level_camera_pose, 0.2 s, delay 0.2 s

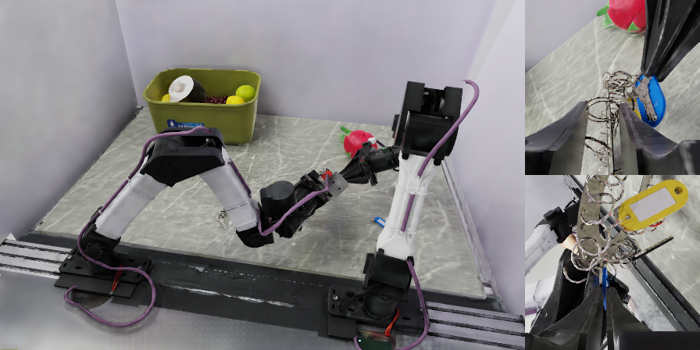R 194 585 720, -88 46 15, 41 87 -27, 3. L 139 579 703, 58 -12 80, 72 54 -44, 23. Camera 705, 0 62 78, 100 0 0
R548646430412546515541587473003 L535645426558488580572554456023

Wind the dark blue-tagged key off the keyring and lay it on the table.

R547641431412543518539589475000 L535645426558488580572554456012
